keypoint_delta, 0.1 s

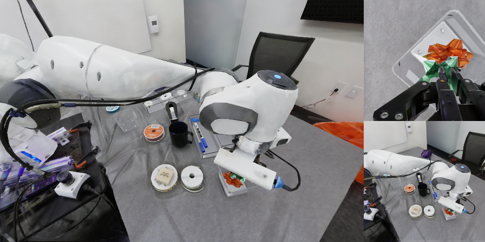R 163 468 243, 0 100 1, -83 -1 56, 13. Camera 536, -4 67 74, 100 6 0

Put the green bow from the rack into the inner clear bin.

R502509502493500503507500494
